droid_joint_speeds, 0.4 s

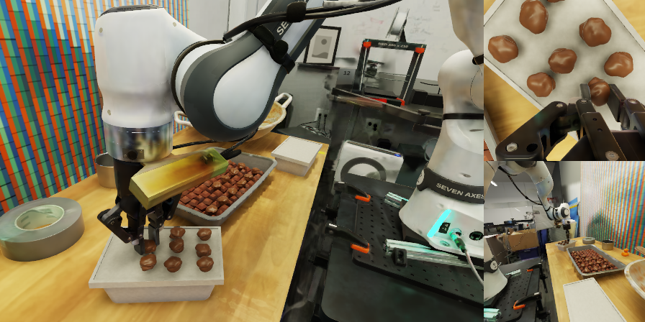R joints 27 33 15 -108 -14 141 62, 482 415 79, 1 0 -100, 22 98 0, 20. Camera 213 680 414, 35 -83 -43, -90 -43 9

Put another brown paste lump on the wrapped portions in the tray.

[-0.02, -0.05, 0.02, -0.01, 0.02, -0.04, -0.04, 0.77]
